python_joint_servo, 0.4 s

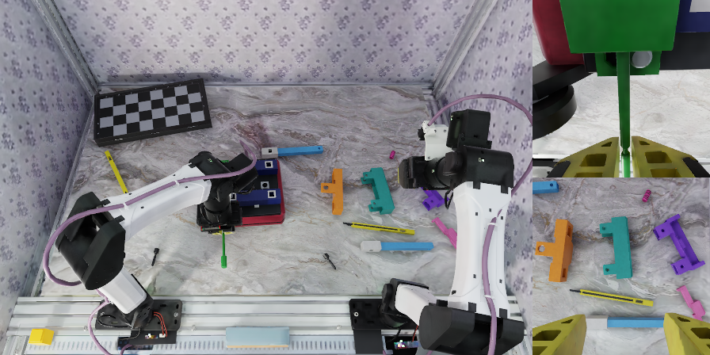R joints -11 65 78 -76 -6 -11, 242 -335 257, 47 1 -88, 2 -100 0, 50. L joints -47 93 69 -69 4 -50, 182 104 95, -8 0 -100, 8 -100 0, 5. Camera -170 -2 953, 50 0 -86, 0 -100 0
right.servo_j([-0.200, 1.134, 1.370, -1.324, -0.107, -0.199])
right.gripper.move(0.050)
left.servo_j([-0.817, 1.624, 1.210, -1.199, 0.063, -0.864])
left.gripper.move(0.005)

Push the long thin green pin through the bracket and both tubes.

left.servo_j([-0.819, 1.620, 1.222, -1.223, 0.066, -0.866])
left.gripper.move(0.000)
